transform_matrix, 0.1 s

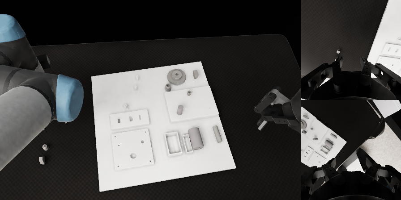R 331 -253 301, -2 0 -100, -67 -74 1, 85. L 470 249 109, -19 -8 -98, 31 -95 1, 51. Camera 153 -8 760, 50 0 -87, -1 -100 0
right matrix: 0.741 -0.671 -0.022 0.331 -0.671 -0.741 0.003 -0.253 -0.018 0.012 -1.000 0.301; gripper: 0.085
left matrix: 0.930 0.314 -0.193 0.470 0.304 -0.949 -0.078 0.249 -0.208 0.014 -0.978 0.109; gripper: 0.051

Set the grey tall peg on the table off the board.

left matrix: 0.929 0.316 -0.192 0.473 0.306 -0.949 -0.079 0.244 -0.207 0.015 -0.978 0.114; gripper: 0.050
